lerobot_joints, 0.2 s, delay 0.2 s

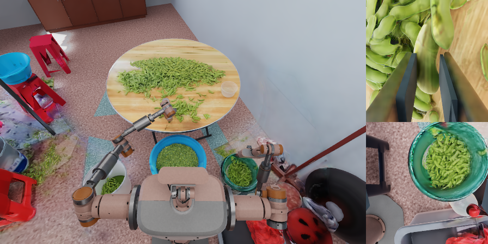R joints 121 -72 -79 -122 20 137 1, 376 -422 8, 31 -1 -95, -3 -100 0, 78. L joints -150 -97 151 -63 -29 85 22, 689 93 47, 43 -5 -90, -89 -20 -41, 15. Camera -158 7 1156, 57 -1 -82, 0 -100 2
{"right_j1.pos": 121.0, "right_j2.pos": -72.2, "right_j3.pos": -79.1, "right_j4.pos": -121.5, "right_j5.pos": 20.0, "right_j6.pos": 136.5, "right_j7.pos": 1.5, "right_grip.pos": 100, "left_j1.pos": -150.3, "left_j2.pos": -97.3, "left_j3.pos": 151.3, "left_j4.pos": -62.8, "left_j5.pos": -28.5, "left_j6.pos": 84.8, "left_j7.pos": 22.3, "left_grip.pos": 19}

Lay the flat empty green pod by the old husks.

{"right_j1.pos": 121.0, "right_j2.pos": -72.2, "right_j3.pos": -79.1, "right_j4.pos": -121.5, "right_j5.pos": 20.0, "right_j6.pos": 136.5, "right_j7.pos": 1.5, "right_grip.pos": 100, "left_j1.pos": -148.3, "left_j2.pos": -99.0, "left_j3.pos": 154.4, "left_j4.pos": -66.1, "left_j5.pos": -18.6, "left_j6.pos": 88.2, "left_j7.pos": 20.5, "left_grip.pos": 16}
